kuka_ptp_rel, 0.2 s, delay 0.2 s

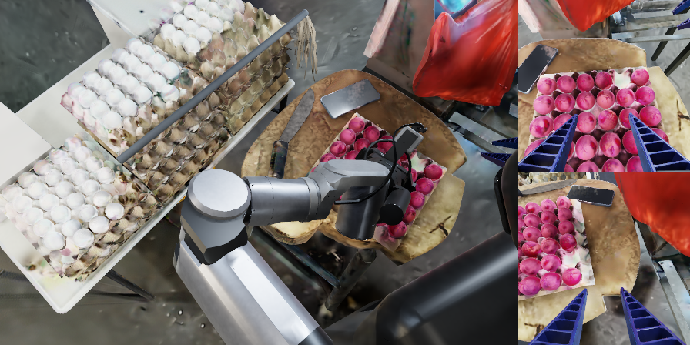R joints 90 -79 -41 -136 -37 -1 -57, 227 -401 260, 68 18 -71, 26 -97 0, 44. L joints -87 33 -93 -116 25 41 23, 300 -174 253, 28 -72 -64, -93 -36 0, 68. Camera 128 256 984, 36 -18 -91, -44 -90 0

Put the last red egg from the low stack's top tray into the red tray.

END
